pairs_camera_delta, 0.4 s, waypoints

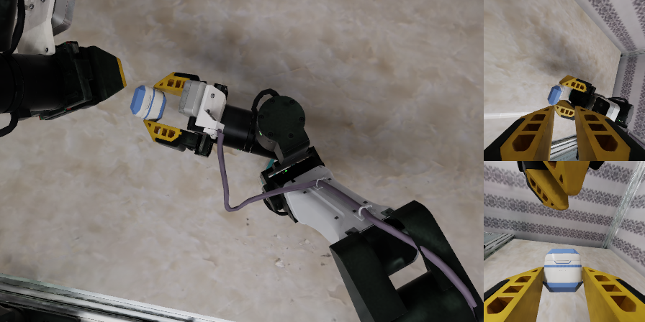R -118 -75 640, -96 -27 2, 27 -96 6, 44. L -160 -95 558, 50 -16 85, 83 -19 -53, 21. Camera 769, 0 -23 -97

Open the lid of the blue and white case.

R: grip=-44 | L: position x=+9 y=+1 z=+14 rotation rx=-14.6 ry=-5.4 rz=-19.1 grip=+1
